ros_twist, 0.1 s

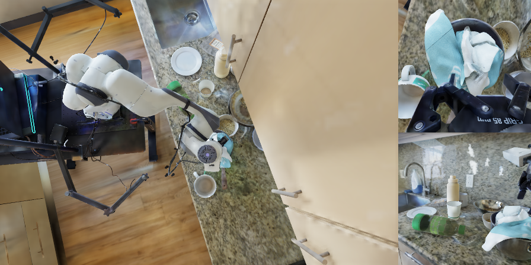R 594 -358 190, 17 16 -97, 79 57 23, 90. Camera 505 -485 1372, 1 18 -98, 99 -12 -1

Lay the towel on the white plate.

twist: {linear: {x: 0.012, y: 0.012, z: -0.061}, angular: {x: 0.00, y: 0.00, z: 0.00}}
gripper: {position: 0.090}
